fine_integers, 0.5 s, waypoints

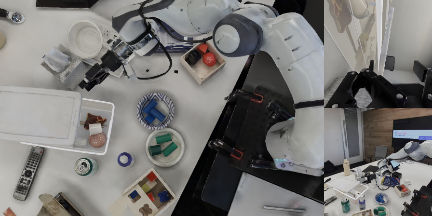R 729 82 143, 40 91 -13, -1 15 99, 75. Camera 355 257 1264, 7 -19 -98, -93 -38 0
72910,8203,14277,3653,21209,18275,7482

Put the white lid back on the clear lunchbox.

73587,9928,13998,3714,21295,18142,7511
